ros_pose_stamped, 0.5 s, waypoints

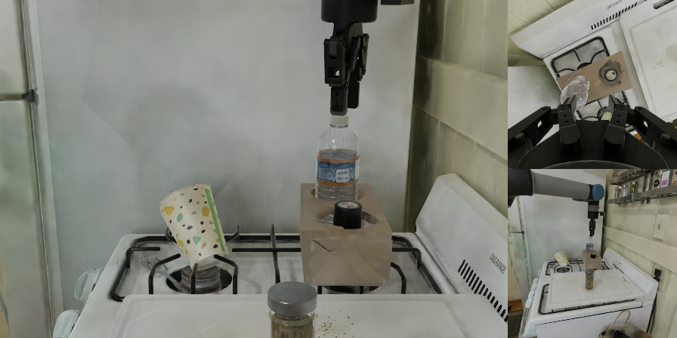R 670 252 282, 0 0 -100, -60 -80 0, 52. Camera 347 -569 429, 22 94 -27, 97 -23 0
pose: {position: {x: 0.6703, y: 0.2521, z: 0.2819}, orientation: {x: -0.948, y: 0.319, z: 0.001, w: 0.000}}
gripper: {position: 0.0518}

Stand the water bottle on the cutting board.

pose: {position: {x: 0.6802, y: 0.3008, z: 0.2853}, orientation: {x: -0.992, y: 0.129, z: 0.002, w: 0.000}}
gripper: {position: 0.0519}
